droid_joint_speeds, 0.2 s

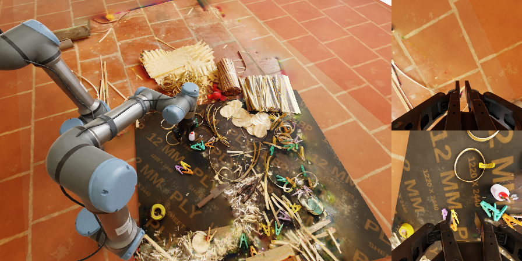R joints -53 -106 -97 -81 92 -65, 482 -19 135, -22 -12 -97, 95 18 -24, 46. L joints 30 -105 -80 -85 90 -121, -183 812 278, 0 0 -100, -86 50 0, 12. Camera 311 -507 1051, 23 47 -85, 89 -45 0

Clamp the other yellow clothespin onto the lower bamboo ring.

[-0.60, -0.23, -0.13, 0.04, 0.75, -0.78, 0.48, 0.00, 0.00, 0.00, 0.00, 0.00, 0.00, 0.87]
